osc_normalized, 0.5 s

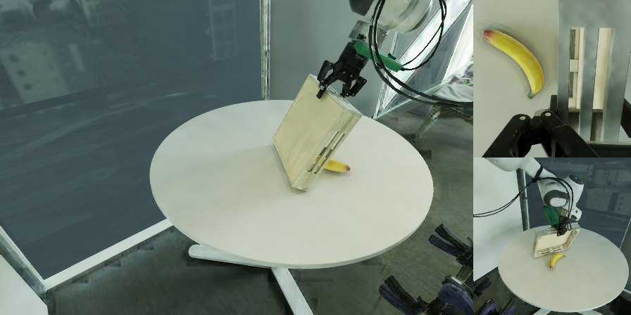R 684 -130 242, 20 39 -90, 46 77 44, 63. Camera 206 536 570, 69 -46 -56, -58 -81 -5

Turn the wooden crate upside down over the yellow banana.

[-0.183, -0.307, -0.223, 0.269, -0.160, 0.001, -0.44]
